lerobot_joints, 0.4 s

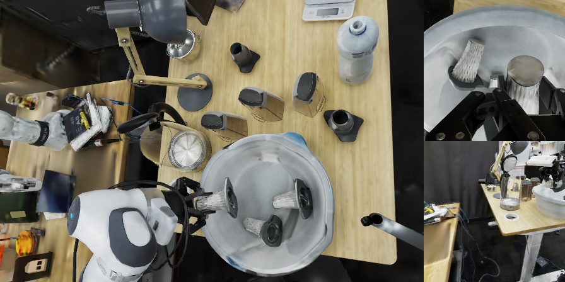R joints 23 -11 -28 -142 -30 124 118, 425 -102 190, -10 -32 -94, 97 -24 -2, 44. Camera 295 -407 869, 36 30 -88, -39 -82 -43
{"j1.pos": 23.4, "j2.pos": -10.5, "j3.pos": -27.9, "j4.pos": -141.9, "j5.pos": -29.9, "j6.pos": 124.2, "j7.pos": 118.1, "grip.pos": 49}

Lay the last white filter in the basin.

{"j1.pos": 19.8, "j2.pos": -2.5, "j3.pos": -32.5, "j4.pos": -145.3, "j5.pos": -30.4, "j6.pos": 138.5, "j7.pos": 115.0, "grip.pos": 30}
